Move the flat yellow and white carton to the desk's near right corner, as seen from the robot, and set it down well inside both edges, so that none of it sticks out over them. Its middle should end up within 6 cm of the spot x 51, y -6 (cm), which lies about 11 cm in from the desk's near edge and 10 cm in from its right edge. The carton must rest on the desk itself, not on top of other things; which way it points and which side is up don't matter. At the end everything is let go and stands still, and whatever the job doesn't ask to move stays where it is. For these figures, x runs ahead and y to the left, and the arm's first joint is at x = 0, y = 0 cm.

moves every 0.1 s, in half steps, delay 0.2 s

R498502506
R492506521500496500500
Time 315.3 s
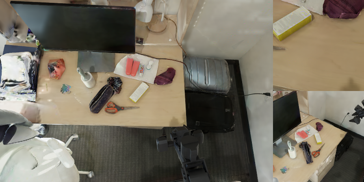C572 R539716280487565574598499518086

R481514540498490499500
R471520561498486499500
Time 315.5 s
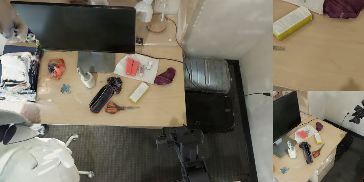C572 R539717281486566574598500518086

R464530577498484499500
R459544591498482499500
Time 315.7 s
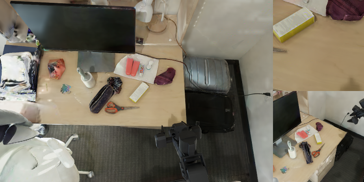C572 R537719285484566573598499522086

R456558599498478499500
R452570604499476502500
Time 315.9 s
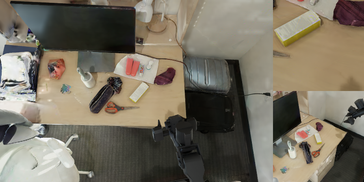C572 R533724296479567571596499529086

R451580602499474502500
R451592598500474500500
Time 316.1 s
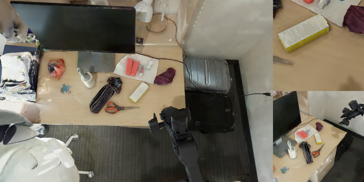C572 R528731306473568569593500537086

R452602591500476500500
R455608583500476500500
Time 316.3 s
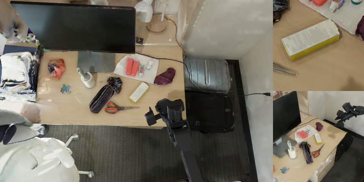C572 R524738313469568566591500542086

R460608570502478501500
R465606556502478501500
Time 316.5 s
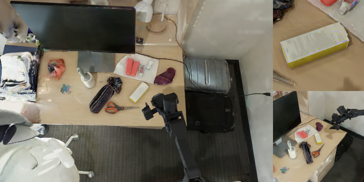C572 R519752324462568562586501551086

R468596544502482501500
R475580531502486501500
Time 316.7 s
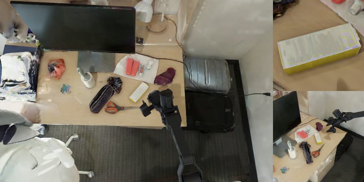C572 R515763330457568560582501557086

R484560523502490501500
R488536513502492501500
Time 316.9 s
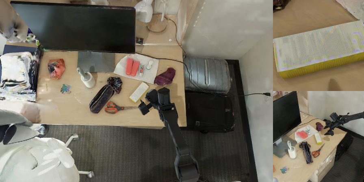C572 R513772333454568557579501562086

R495512506
hold
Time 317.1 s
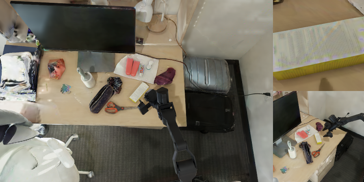C572 R512776334453568556578501563086

hold
hold
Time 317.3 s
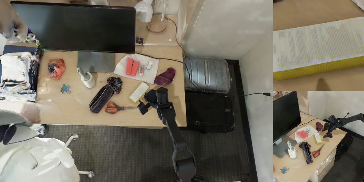C572 R511777334452567556577501564086

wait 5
R490504507500500500480
R479508515503498500480
R477508518504496501492
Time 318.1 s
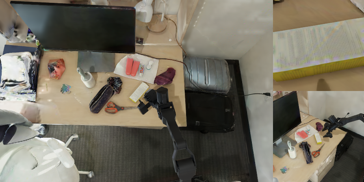C572 R511776335452567556576501564073

R478510516504496501508
R480512518503496500500
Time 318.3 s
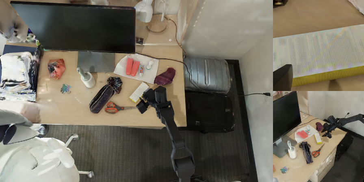C572 R509777336451567557576500565063

R477512518503494500500
R479510519504496501500
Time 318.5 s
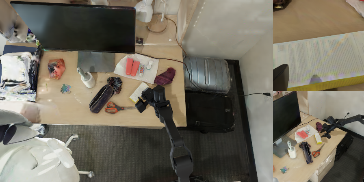C572 R506778339450565557575499566065

R480510518504496501500
R482508514
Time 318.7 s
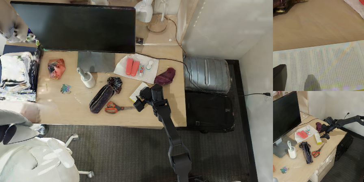C572 R504780340449565557573498568065

R483508513502496501500
R485506514
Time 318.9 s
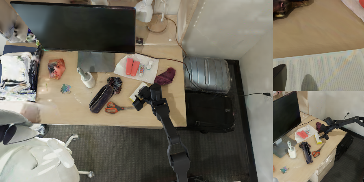C572 R502780342448564557573498568065

R487508511502498501500
R489506509503498500500
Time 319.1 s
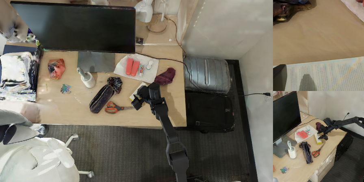C572 R500781343447563557572498569065

R489504509503496500500
R489504509
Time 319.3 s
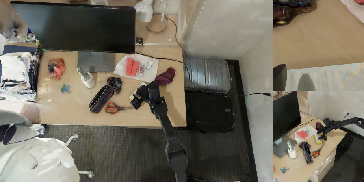C572 R499782344447563557571497570065

R493506507
R493506507502498501500
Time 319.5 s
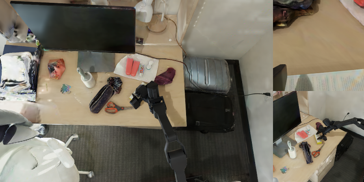C572 R498782345446562557571496571065

R494504505
R494504505
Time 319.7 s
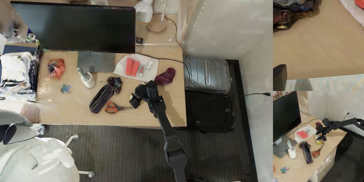C572 R497783345446562557570496571065

R493500507
R494502505502498501500
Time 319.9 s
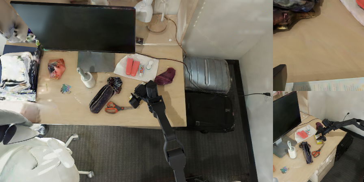C572 R497783346445562557570496571065

R494504505
R492504504
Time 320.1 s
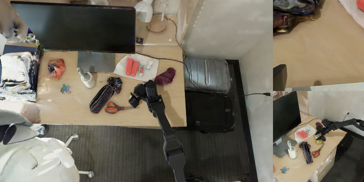C572 R496783346445562557570496572065

R494502505503498500500
R492504504
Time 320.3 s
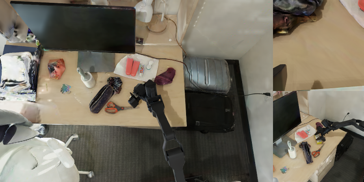C572 R495783347445561557569496572065

R494506505
R495502506
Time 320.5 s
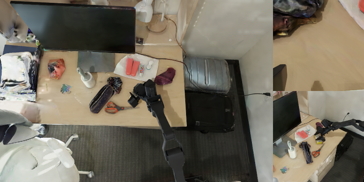C572 R495784348444561557569495572065

R498502503
hold
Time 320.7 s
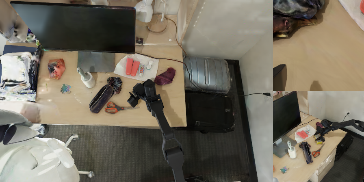C572 R494784348444561557569495573065

hold
hold
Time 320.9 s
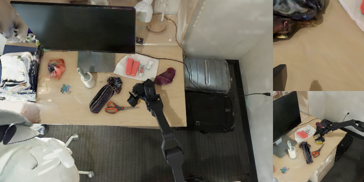C572 R494784348444561557569495573065

hold
R494512505
R487518511
R485520514
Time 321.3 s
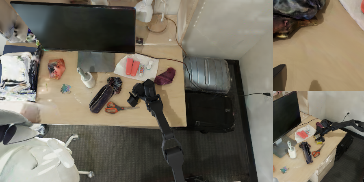C572 R493785349444561557568495573065

R487520515
R487522515
